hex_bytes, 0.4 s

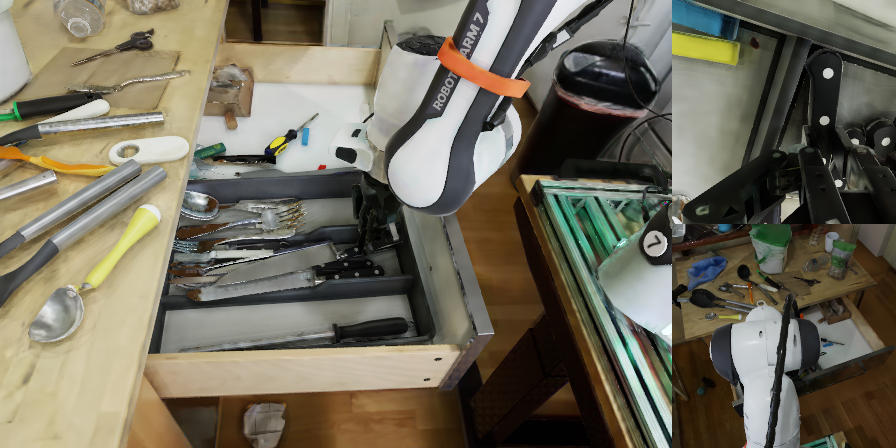R 88 570 456, -9 100 -4, 39 0 -92, 18. Camera 630, 5 75 66, 100 -6 0

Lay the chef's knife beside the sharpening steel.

68496162589C89F8A5FFF
